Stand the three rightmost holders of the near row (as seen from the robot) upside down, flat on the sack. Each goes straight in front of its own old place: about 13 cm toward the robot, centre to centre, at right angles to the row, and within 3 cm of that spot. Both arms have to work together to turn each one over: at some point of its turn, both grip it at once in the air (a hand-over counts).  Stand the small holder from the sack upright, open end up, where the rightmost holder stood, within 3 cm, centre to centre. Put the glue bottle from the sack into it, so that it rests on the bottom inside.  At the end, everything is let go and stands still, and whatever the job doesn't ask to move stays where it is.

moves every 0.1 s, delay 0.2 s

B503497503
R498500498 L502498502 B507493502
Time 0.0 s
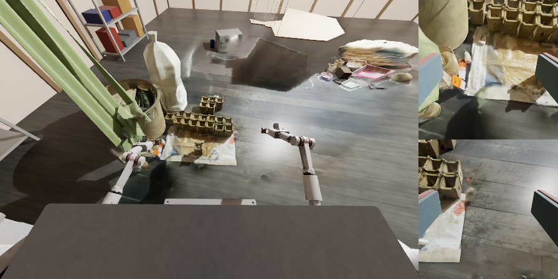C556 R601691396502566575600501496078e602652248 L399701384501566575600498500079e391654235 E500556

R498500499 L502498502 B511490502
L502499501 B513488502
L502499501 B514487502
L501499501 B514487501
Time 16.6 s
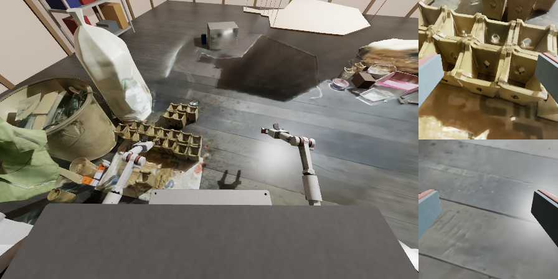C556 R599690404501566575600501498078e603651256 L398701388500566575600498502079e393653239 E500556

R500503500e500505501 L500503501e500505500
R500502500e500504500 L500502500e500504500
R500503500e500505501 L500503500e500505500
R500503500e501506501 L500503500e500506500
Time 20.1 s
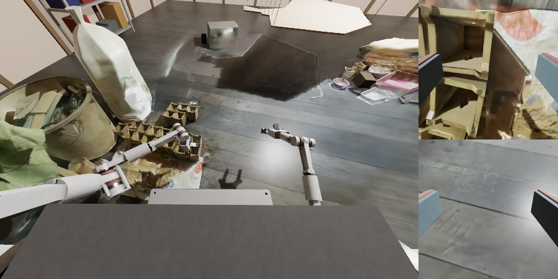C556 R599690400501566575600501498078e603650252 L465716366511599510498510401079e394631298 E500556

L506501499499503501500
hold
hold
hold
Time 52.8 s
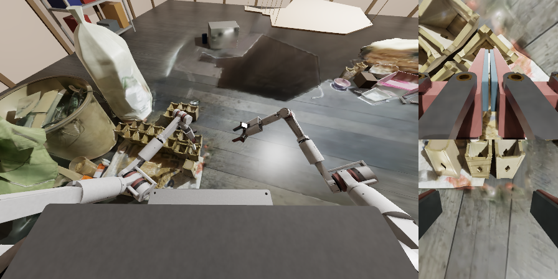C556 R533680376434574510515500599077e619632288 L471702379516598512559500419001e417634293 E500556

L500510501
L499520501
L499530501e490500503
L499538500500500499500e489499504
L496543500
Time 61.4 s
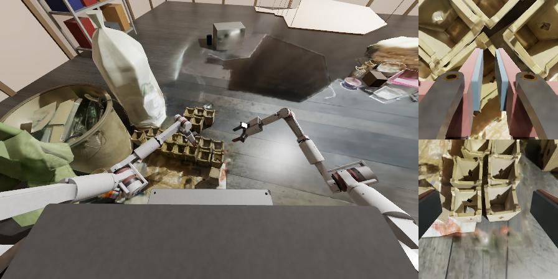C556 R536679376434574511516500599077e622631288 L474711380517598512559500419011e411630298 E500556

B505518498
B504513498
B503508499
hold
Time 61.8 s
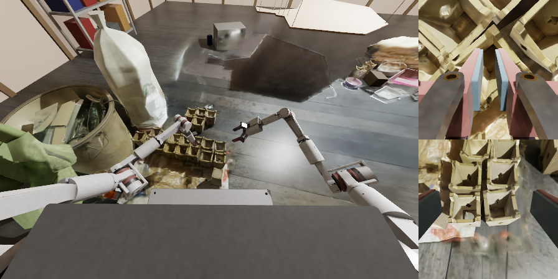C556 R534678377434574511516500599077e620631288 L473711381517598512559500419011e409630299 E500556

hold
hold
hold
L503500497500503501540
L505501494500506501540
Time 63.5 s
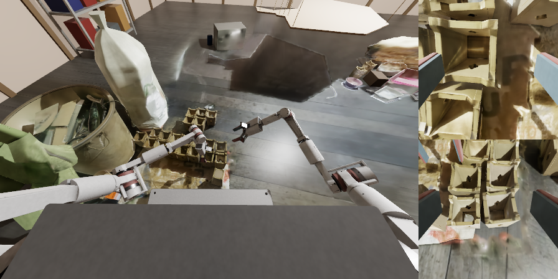C556 R534678377434574511516500599077e620631288 L494713357518598503484506401077e413630298 E500556

hold
hold
hold
L499505500501500500462
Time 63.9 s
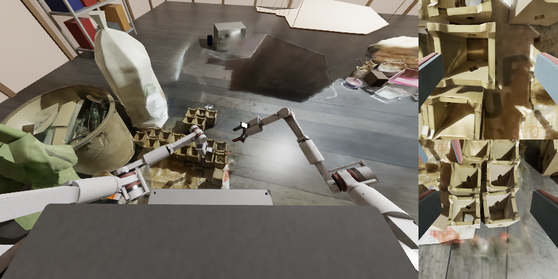C556 R534678377434574511516500599077e620631288 L495713356518598502482506402077e415631297 E500556

L498510500501500500462
L497520500500500500472
L496528501500500500491
L498532501
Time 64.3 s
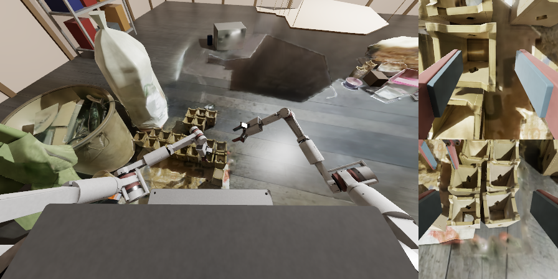C556 R534678377434574511516500599077e620631288 L495716356518598503483506402044e415632296 E500556

L501535501e514503493
L502531500e516502494
L504526498
L503517500
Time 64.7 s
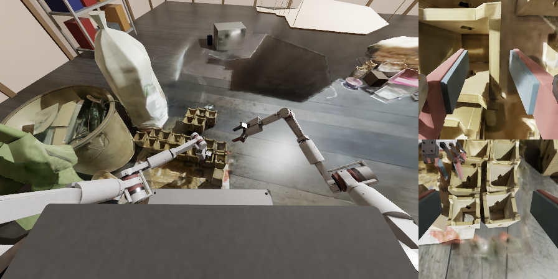C556 R534678377434574511516500599077e620631288 L494730357518598503482507402038e418633294 E500556

L502510500
L501505500
hold
hold
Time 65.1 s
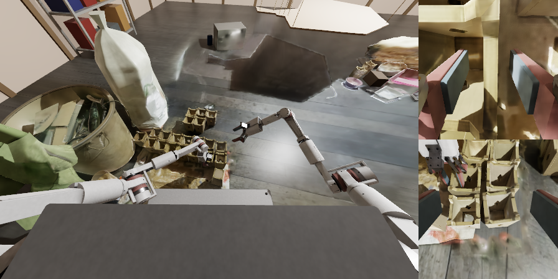C556 R534678377434574511516500599077e620631288 L495736356518598503483506402038e422632294 E500556

hold
L500500500500500500462
L501500500500500500462
L500501500500500500475
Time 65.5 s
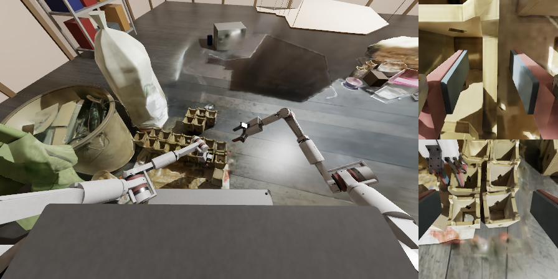C556 R534678377434574511516500599077e620631288 L495737356518598503483506402032e422632294 E500556

L500500501500500500494
L500500500500500500495
L500500500500500500494
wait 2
L500499500
L500498500
L500489500
L500480500
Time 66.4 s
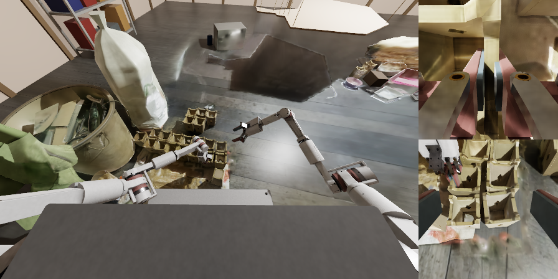C556 R534678377434574511516500599077e620631288 L495737356518598503482506402006e423632294 E500556

L501468501
L500458500
R500499500500500502500 L501448501500500498494
R499496500500500503500 L501442502
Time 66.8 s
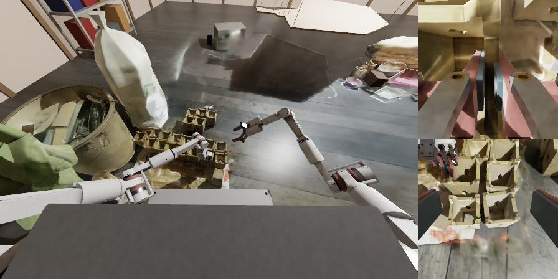C556 R534678377434574511516500599077e620631288 L495725356518598502483506402006e419632294 E500556

R500490500500501506500 L502442504499499494494
R499485499500502511500 L503443506497499489494
R500480498499503515500 L502447508495498484494
R500475498499503518500 L504448510494497480494
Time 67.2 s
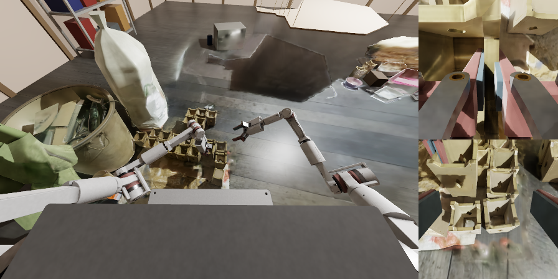C556 R534676377430571511516501599077e621631287 L496704356523597501483505402006e415632296 E500556

R500472499499504520500 L503450510492496478494
R499471499499504521500 L503451511491496476494
R499470499499504521500 L503451512492496475494
R499470498498504522500 L503451511492496475494
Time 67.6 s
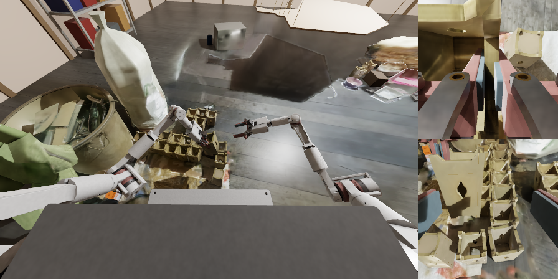C556 R534662376413547515520507598077e621636280 L498678360554584491488497401006e407631298 E500556

R500470498499504522500 L503452511491496475494
R500471499499504521500 L503452512491496475494
R500470499499504521500 L503451511491497475494
R500469499499504522500 L504451511491497475494
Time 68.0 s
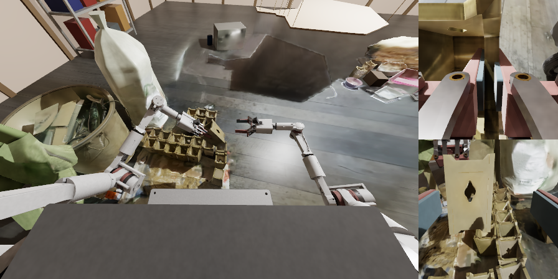C556 R533649376403516520522515596077e616640273 L500656364582555485491487401006e405631297 E500556

R500471499498504521500 L504452511491496476494
R500472499499504520500 L503455510492496477494
R500477499499503517500e474507490 L502462508494497481494
R500481499499503513500e477506492 L502469506495498485494e503500500
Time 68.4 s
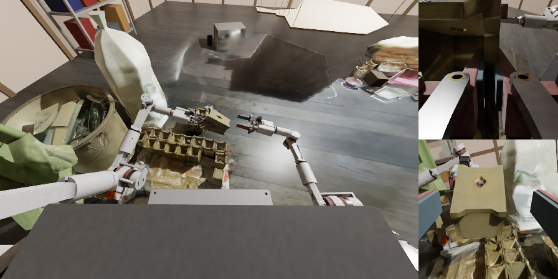C556 R533635375404485525521523595077e608644269 L502635369597519485489476403006e408630297 E500556

R500486500500503509500 L502480504496499489494e498500500
R501493500500501506500 L500489502498499494494
R501497500500500503500 L500495501
hold
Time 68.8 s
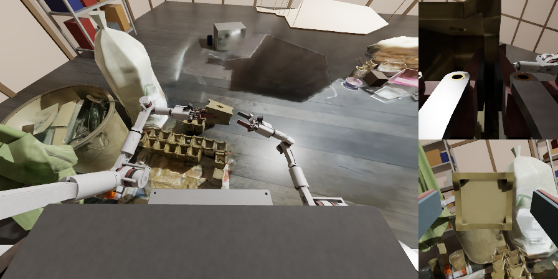C556 R533628375409469528520528594077e600646266 L503623371599497487487472405006e410631297 E500556

hold
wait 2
R497500501
R493500502
R485500503500501500500
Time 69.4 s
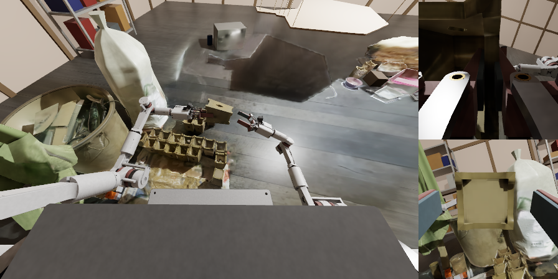C556 R533627375409468528519528594077e599646266 L503623372599496488487471405006e410631297 E500556

R478500504
R477500503
R478499503501501501500
R485499503
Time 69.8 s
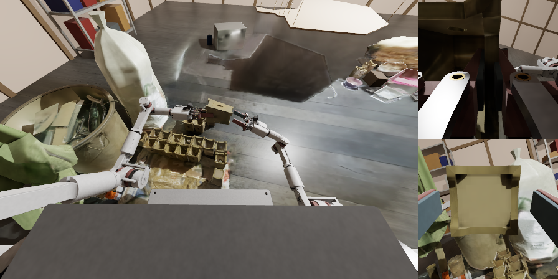C556 R526627376410468529520528594077e595646266 L503623372599496488487471405006e410631297 E500556

R491499502
R496499501
hold
hold
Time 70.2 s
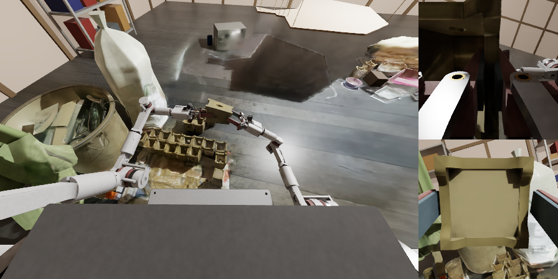C556 R520627377410467530521527594077e592646267 L503623372599496488487471405006e410631297 E500556

hold
R500501500499500500460
R500501500499500500460
R500501500500500500460
R500500500500500500460
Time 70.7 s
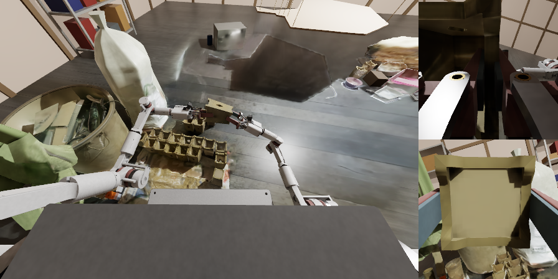C556 R520627378410467530521528594069e592646267 L503622372599496488487472405006e410631297 E500556

R500500500500500500460
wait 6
L500500500500500500540
L500500500500500500540
L500500500500500500540
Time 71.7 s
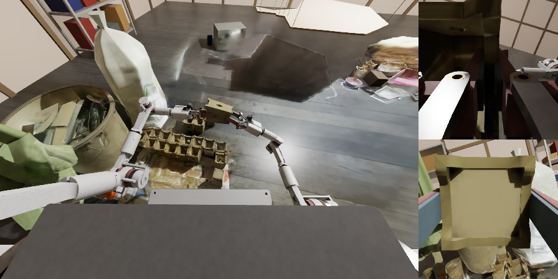C556 R520627378410467530521528594069e592646267 L503622372599496488487472405006e410631297 E500556

L500500500500500500540
L500501500500500500531
L500501500500500500518
L500500500500500500505
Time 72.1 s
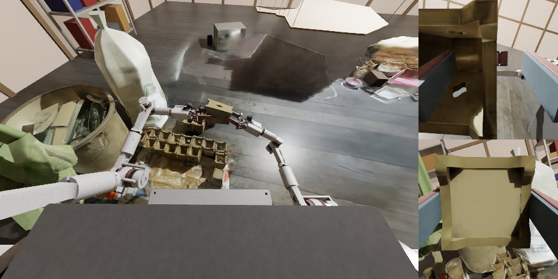C556 R520627378410467530521528594069e592646267 L503622372599496488487472405060e410631297 E500556

hold
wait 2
L495500501
L490500502
L480499505
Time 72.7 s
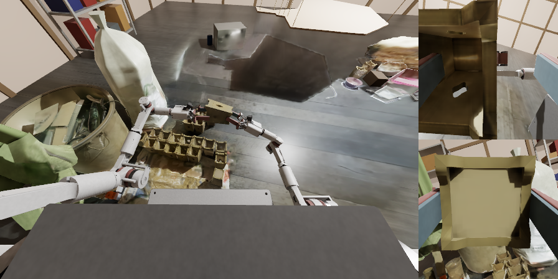C556 R520627378410467530521528594069e592646267 L502622372599496488487472405077e409631297 E500556

L471499507500501502500
R499503499500499498490 L466505510502501506500
R497505497500499496490 L463510512503501510500
R494511492499499491490 L466517511505502515500
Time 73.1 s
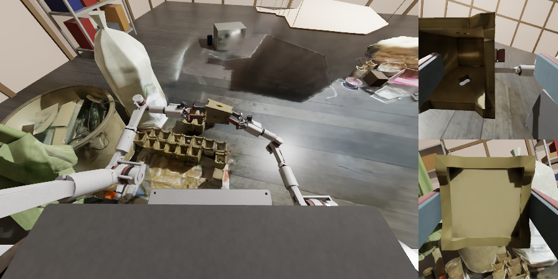C556 R520628377410468530521528594069e592646267 L493622374599498486486472405077e404628299 E500556

R491518488498499487490 L470522510506503519500
R487525483498498482490 L476527509507504522500
R485530480498497477490 L479531509508504525500
R484531478498497475490 L480532508508504526500
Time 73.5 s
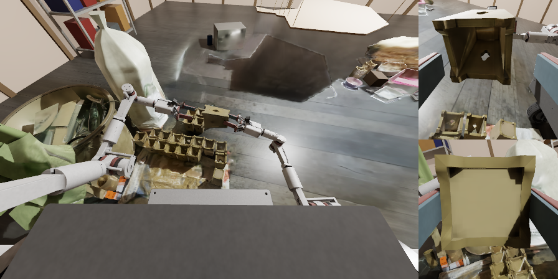C556 R516634374405484528524526594069e596647264 L479630378596523484489477403077e394621306 E500556

R483533477498497474490 L480531508508504525500
R483534476498496474490 L480531507508504525500
R483533476498496474490 L481531508508504525500
R483532477498497474490 L481532508507505525500
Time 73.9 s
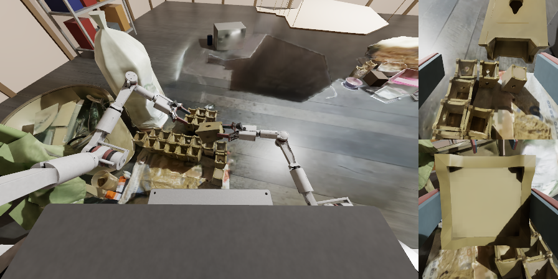C556 R508649364406523524528521594069e606647262 L471645382578560483491485402077e389613313 E500556

R482532477498496474490e496495520 L480531508507505525500
R482532477499496474490 L481531508508504525500
R481530478499497475490 L482531507508504525500
R481530477498496474490 L484527505507504522500
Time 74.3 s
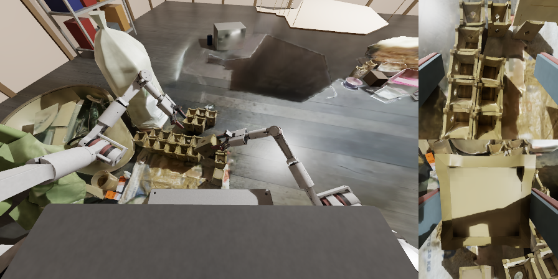C556 R501664354422560517531513594069e607644270 L461660385548587488488493401077e389607318 E500556

R480530478498496474490 L486523505506504519500
R480531480498496476490 L489518504504503514500
R481533480498496477490 L493512503503502509500
R484538483499497482490 L496506502501501505500
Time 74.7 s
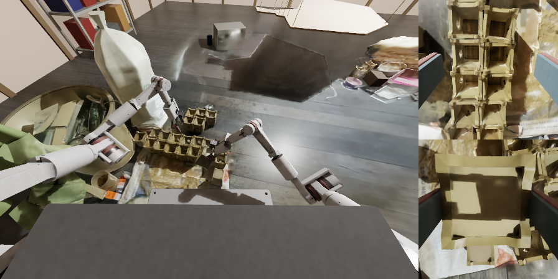C556 R494679344451587511530505595069e596640282 L454671388517598496484499401077e393605320 E500556

R486543486499498486490 L499502500
R493551491499499491490
R496555494499499495490
R499554497
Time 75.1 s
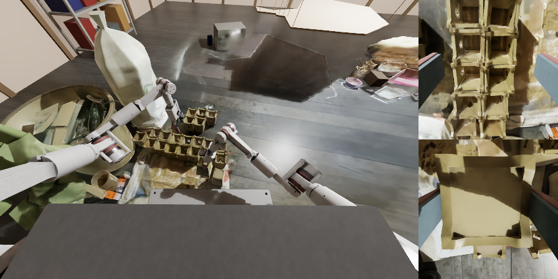C556 R488697338475596507527500596069e581637286 L453673389511599497483499401077e395604320 E500556

R499551498
R501544498
R501537498
R500526499
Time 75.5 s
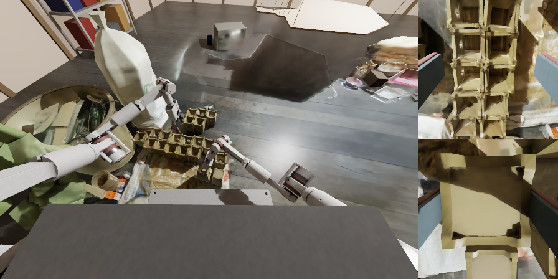C556 R488720337478597506527500596069e578639282 L453673389511599497483499401077e395604320 E500556

R500518498
R500510499
R500506499
R500503500e497502495
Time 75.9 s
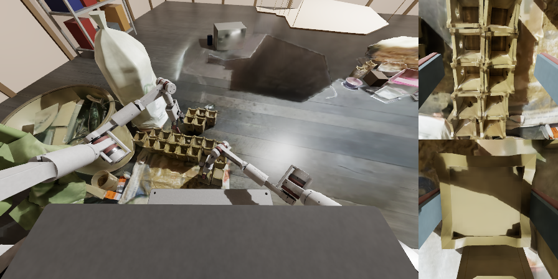C556 R488731337478597506527500596069e576640280 L453673389511599497483499401077e395604320 E500556

Re498502495
hold
hold
hold
